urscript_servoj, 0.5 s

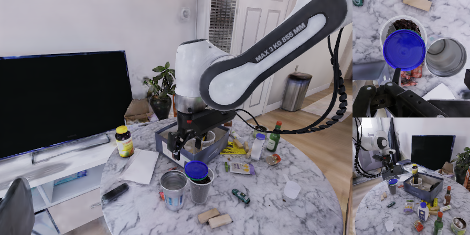R joints 17 24 8 -106 -7 132 34, 590 263 226, 2 0 -100, 11 99 0, 88. Camera 291 609 589, 64 -63 -45, -70 -71 -1
servoj([0.2916, 0.4185, 0.1432, -1.8459, -0.1167, 2.3015, 0.5967])
rq_move(0)

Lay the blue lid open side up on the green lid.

servoj([0.2777, 0.4135, 0.1574, -1.8432, -0.1102, 2.2785, 0.5728])
